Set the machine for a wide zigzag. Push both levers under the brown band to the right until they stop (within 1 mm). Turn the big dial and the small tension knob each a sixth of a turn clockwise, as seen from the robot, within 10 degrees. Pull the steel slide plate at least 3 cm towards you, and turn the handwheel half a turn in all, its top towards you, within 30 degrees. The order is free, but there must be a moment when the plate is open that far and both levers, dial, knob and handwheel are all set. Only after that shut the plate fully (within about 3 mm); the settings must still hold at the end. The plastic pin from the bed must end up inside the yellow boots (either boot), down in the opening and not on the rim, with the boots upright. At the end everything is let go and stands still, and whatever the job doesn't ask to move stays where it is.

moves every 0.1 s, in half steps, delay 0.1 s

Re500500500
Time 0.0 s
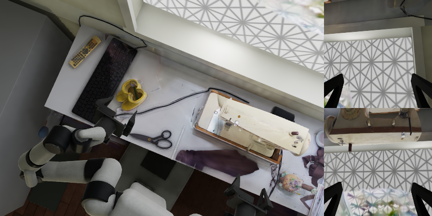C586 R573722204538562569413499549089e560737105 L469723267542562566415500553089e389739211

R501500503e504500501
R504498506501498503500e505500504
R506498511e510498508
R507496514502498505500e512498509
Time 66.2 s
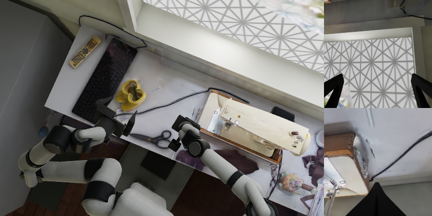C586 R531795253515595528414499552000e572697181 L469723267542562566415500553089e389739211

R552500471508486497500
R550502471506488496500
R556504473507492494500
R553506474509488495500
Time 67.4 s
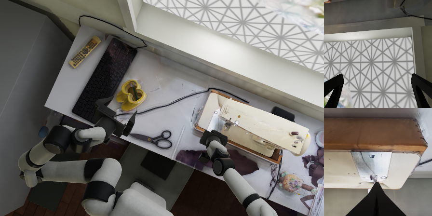C586 R560804245520587544408501540000e576695168 L469723267542562566415500553089e389739211

R504526510504496501500
R506522511
R499514508502498501500
R496512509
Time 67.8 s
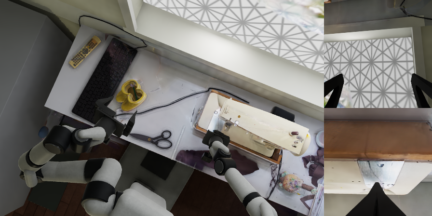C586 R563808246520587545408501540000e577698169 L469723267542562566415500553089e389739211

R495512513
R497514512
R493512512
R494510515
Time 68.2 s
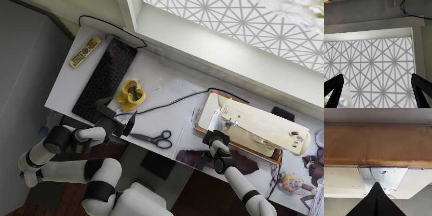C586 R563811246521587544408502540000e577700170 L469723267542562566415500553089e389739211

R495508517
R494504515
R491500512
R491498512
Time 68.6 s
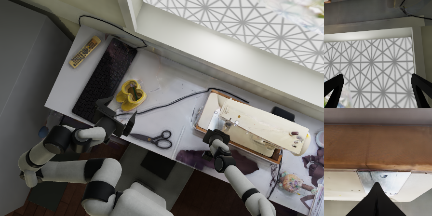C586 R564812247521587544408501540000e577702171 L469723267542562566415500553089e389739211

R491498512
R495498507
hold
hold
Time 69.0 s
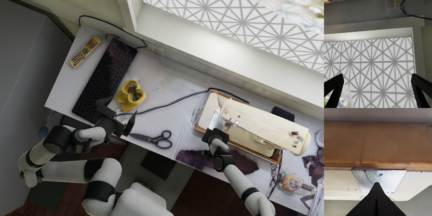C586 R563812248520587545408500539000e576702172 L469723267542562566415500553089e389739211

hold
R497506501503502499500
R497512501
R495516496
R500514496
R502510494
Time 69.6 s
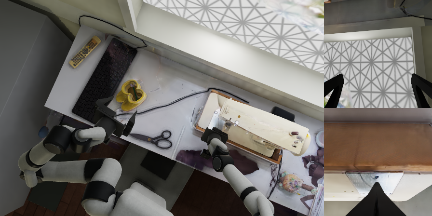C586 R562814249520586547408499539000e577703172 L469723267542562566415500553089e389739211

R502510494
R501510492
R500510489
R497512486
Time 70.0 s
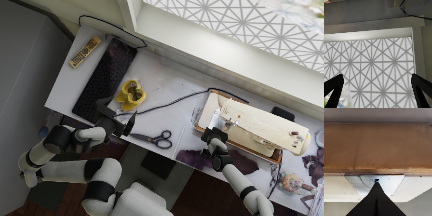C586 R562814249520586548408499539000e577704173 L469723267542562566415500553089e389739211

R495514481
R493516474
R491518468
R486518460495500502500
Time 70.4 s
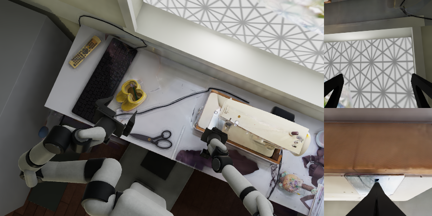C586 R562814249521584550408500540000e577704172 L469723267542562566415500553089e389739211

R482516452492500503500
R479516449492500503500
R481516450493500502500
R479516449493500502500
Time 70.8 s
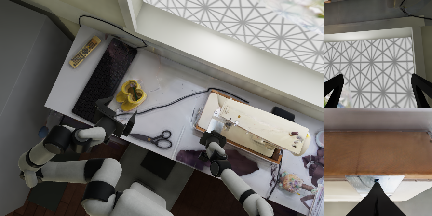C586 R560814245521584550408499540000e577704170 L469723267542562566415500553089e389739211

R481516451493500502500
R483516457493498502500
R486516460493498502500
R488516461493500502500
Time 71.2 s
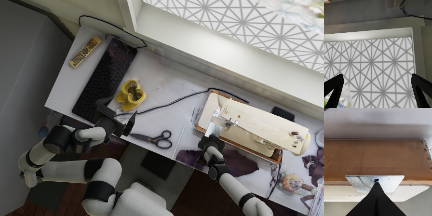C586 R558814241521584550408499540000e578703168 L469723267542562566415500553089e389739211

R486516464492500503500e507510483
R491512475492500503500e506508485
R496506483492500503500
R495504485493500502500
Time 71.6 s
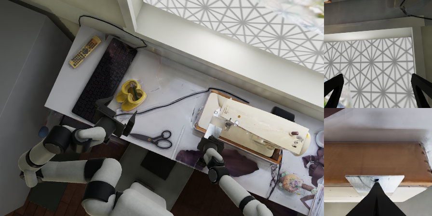C586 R558814240520584550408499539000e578703167 L469723267542562566415500553089e389739211

R497506486494500500500
R497506486
R497506486
R497506486
R497506486
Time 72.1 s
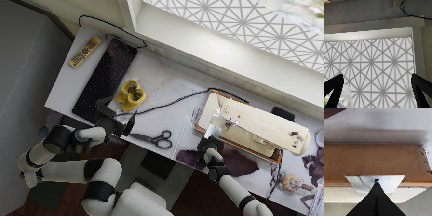C586 R558814239521585549408500539000e578703167 L469723267542562566415500553089e389739211

R498504488
R497504490
R499504491
R498504493
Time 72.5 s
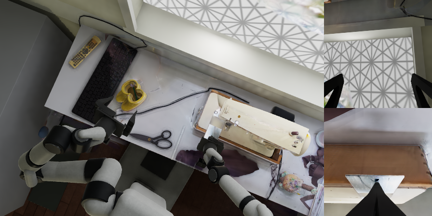C586 R557814239521585548408500539000e578703167 L469723267542562566415500553089e389739211

R498504493
R500504494
R500504494
R498504495
R500504496
R500504496
R500504496
R500504496
R500504496
R500504496
R500504496
R500504496
R503504503
R506504511
R507504520
R516506526
R516506530
R515506527
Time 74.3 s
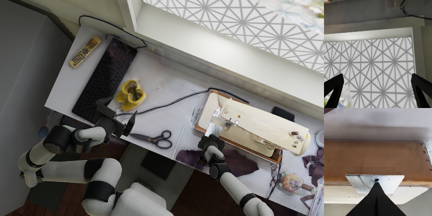C586 R559814243520586547408500539000e578703168 L469723267542562566415500553089e389739211

R510506517
R509506514
R509506516
R510508513
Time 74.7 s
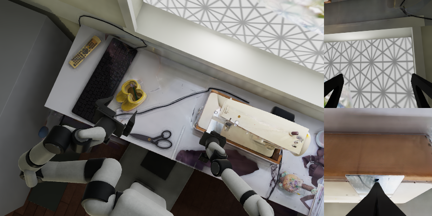C586 R560814246520586547408500539000e577704170 L469723267542562566415500553089e389739211

R507508509
R507506509
R508508512
R510506513
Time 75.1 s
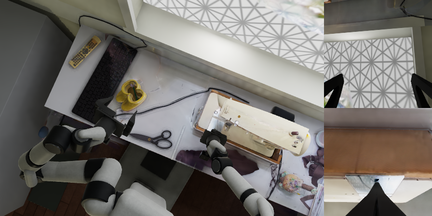C586 R561814248520586548408500539000e577705171 L469723267542562566415500553089e389739211

R508506512
R507508509
R506506507
R504506501
